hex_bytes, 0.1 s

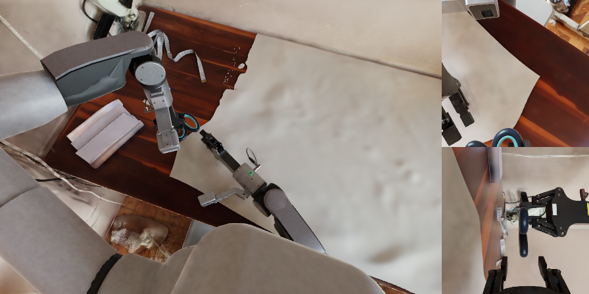R -47 675 285, -68 0 73, 0 -100 1, 44. L -140 666 299, 5 99 -15, -96 1 -26, 15. Camera 756, 0 94 35, 100 0 0

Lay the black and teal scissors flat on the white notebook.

7FD8017FD8008008006188007FE805800800800FFF
